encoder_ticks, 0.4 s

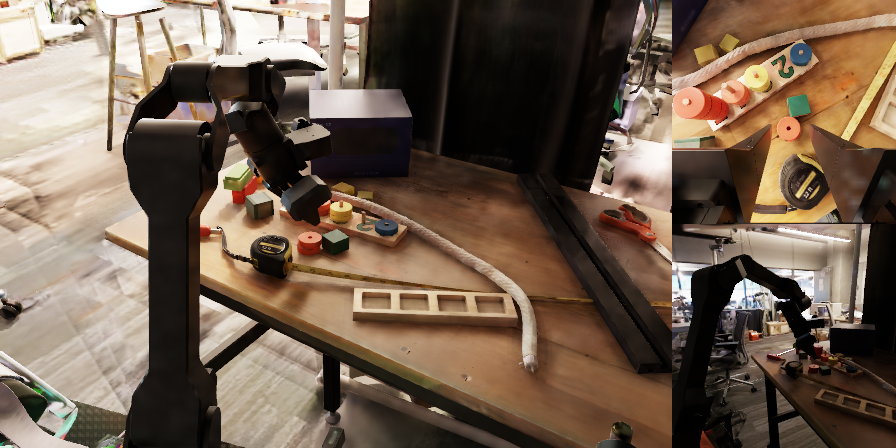R joints 20 110 95 -59 22 54, 419 83 66, 36 -28 -89, -60 -80 1, 43. Camera -299 -334 519, 77 40 -50, 46 -89 0
2275,3305,3127,1372,2302,2661,43

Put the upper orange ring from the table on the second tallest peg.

2274,3308,3114,1387,2301,2663,43
